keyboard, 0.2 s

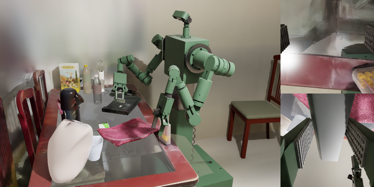R -146 693 1794, 2 58 -81, 96 22 19, 40. L 90 725 1366, -26 96 -9, -32 0 95, 85. Camera 878, 0 34 94, 100 0 0

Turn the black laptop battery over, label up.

R> d1 x40
